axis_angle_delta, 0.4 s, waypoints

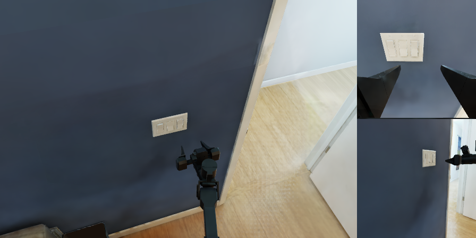R 500 -112 377, 100 1 -5, 1 -100 -1, 86. Camera -129 149 1377, 61 -19 -77, -30 -95 0

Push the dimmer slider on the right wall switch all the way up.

done
